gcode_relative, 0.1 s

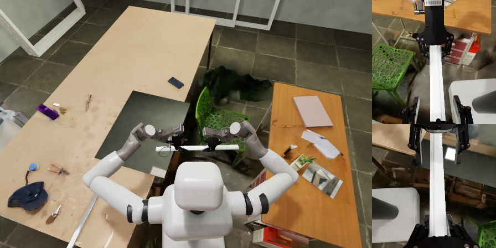R 370 -90 212, 2 64 -77, 100 -4 0, 31. L 376 24 248, -2 -77 -64, -100 3 -1, 64. Camera -151 45 1288, 54 -3 -84, -6 -100 -1

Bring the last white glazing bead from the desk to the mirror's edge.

T1 G91 G1 X0.0 Y0.0 Z0.0 A0.0 B0.0 C0.0 S0.0
T2 G91 G1 X-0.1 Y-2.0 Z-2.8 A0.0 B0.0 C0.0 S63.0
